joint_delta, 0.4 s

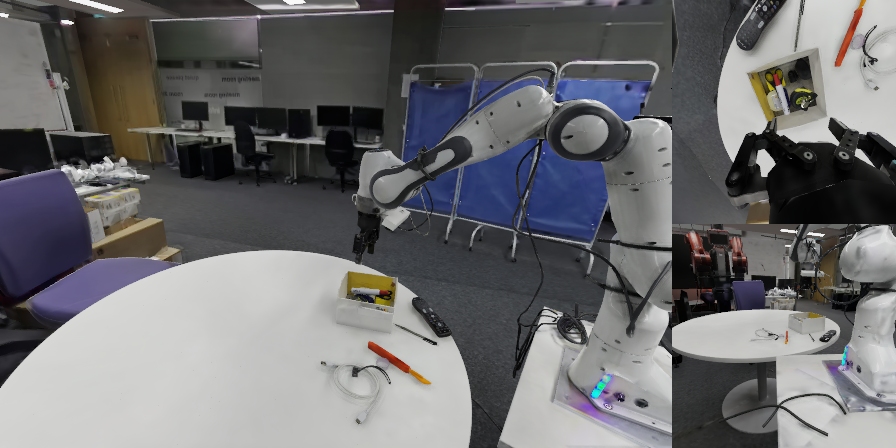R joints 15 23 -7 -105 6 130 -4, 641 105 201, 2 2 -100, -17 99 2, 88. Camera 147 882 681, 58 -73 -37, -77 -63 4

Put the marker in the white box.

R529452483493483443621499
